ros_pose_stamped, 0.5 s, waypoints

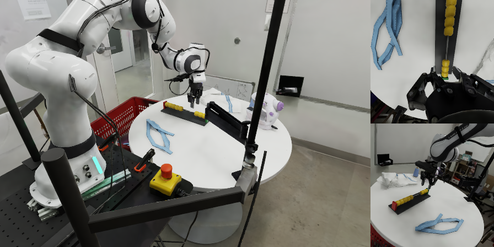R 704 -20 110, 0 0 -100, 100 -2 0, 56. Camera -259 -560 687, 71 45 -54, 53 -85 0
pose: {position: {x: 0.7041, y: -0.0204, z: 0.1102}, orientation: {x: -0.714, y: -0.700, z: -0.001, w: 0.002}}
gripper: {position: 0.0562}

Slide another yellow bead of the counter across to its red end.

pose: {position: {x: 0.7226, y: -0.0223, z: 0.0439}, orientation: {x: -0.710, y: -0.704, z: -0.009, w: -0.006}}
gripper: {position: 0.0556}
